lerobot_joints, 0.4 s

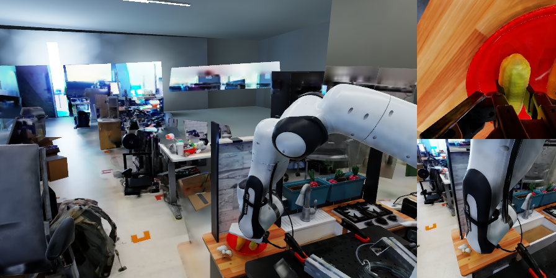R joints 45 68 -23 -106 14 173 70, 564 139 -9, 21 -26 -94, 75 66 -2, 26. Camera -240 619 691, 92 -30 -24, -31 -95 0
{"j1.pos": 45.0, "j2.pos": 68.1, "j3.pos": -23.2, "j4.pos": -106.0, "j5.pos": 13.9, "j6.pos": 173.5, "j7.pos": 70.4, "grip.pos": 29}

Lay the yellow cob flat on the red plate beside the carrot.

{"j1.pos": 44.2, "j2.pos": 67.9, "j3.pos": -21.9, "j4.pos": -106.0, "j5.pos": 13.8, "j6.pos": 174.3, "j7.pos": 69.9, "grip.pos": 47}
